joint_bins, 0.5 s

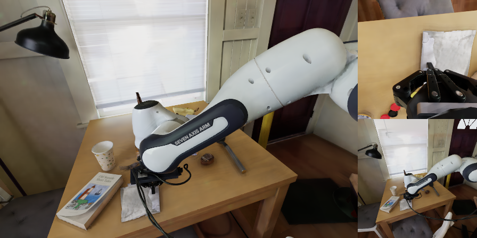R joints 11 61 -4 -66 6 131 57, 769 113 22, 6 4 -100, 78 62 7, 0. Camera 469 435 536, 42 -78 -47, -89 -45 -6

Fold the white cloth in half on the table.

125 115 128 103 128 140 123 0
